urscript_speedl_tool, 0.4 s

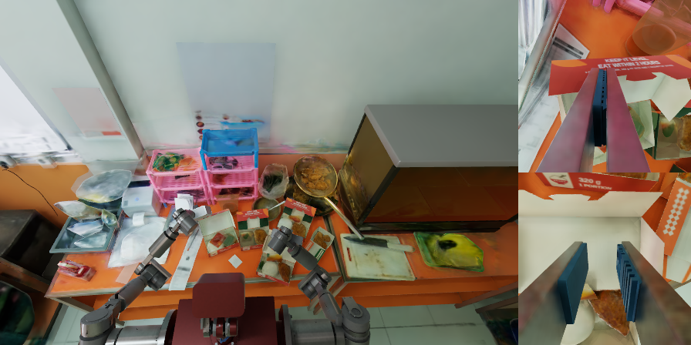R 169 1143 527, 16 95 27, 94 -6 -34, 22. L -276 1098 654, 13 87 48, 92 -28 26, 0. Camera 1282, 1 75 66, 100 -2 0

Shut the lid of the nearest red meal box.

speedl(in_tool([-0.020, 0.009, -0.007, 0.03, 0.12, -0.16]), a=5) # right
rq_move(183) # right
speedl(in_tool([0.024, -0.004, 0.031, -0.01, 0.01, 0.00]), a=5) # left
rq_move(255) # left
